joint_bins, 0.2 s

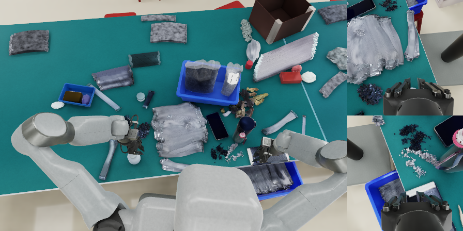R joints 61 44 -147 93 58 0 -32, 418 -366 61, 2 19 -98, 99 -12 0, 28. L joints 109 49 -42 -112 -57 6 29, 363 214 153, -1 -33 -94, -100 7 -2, 20. Camera -41 44 1384, 45 3 -89, 10 -100 2

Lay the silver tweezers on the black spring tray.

119 130 134 110 122 132 117 80 120 119 136 129 129 123 133 56
